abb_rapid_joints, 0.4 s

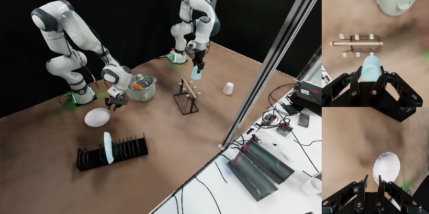R joints 2 4 29 -149 -24 127 69, 308 -413 70, -17 -44 -88, -29 -83 47, 36. L joints -5 6 -29 -113 5 120 74, 501 235 258, 2 0 -100, -94 33 -2, 63. Camera 1164 -592 913, -56 41 -72, 59 80 0
T_ROB_R: MoveAbsJ [1.8,4.0,29.3,-148.6,-24.0,126.5,69.5], vmax, fine, tool0;
T_ROB_R: g_MoveTo 36.3;
T_ROB_L: MoveAbsJ [-4.6,6.3,-29.0,-113.3,5.5,120.4,74.2], vmax, fine, tool0;
T_ROB_L: g_MoveTo 63.2;

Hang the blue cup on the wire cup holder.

T_ROB_R: MoveAbsJ [2.1,6.9,29.0,-147.2,-27.3,125.6,72.7], vmax, fine, tool0;
T_ROB_R: g_MoveTo 36.4;
T_ROB_L: MoveAbsJ [-6.6,9.8,-30.0,-108.6,6.5,117.5,71.7], vmax, fine, tool0;
T_ROB_L: g_MoveTo 23.3;
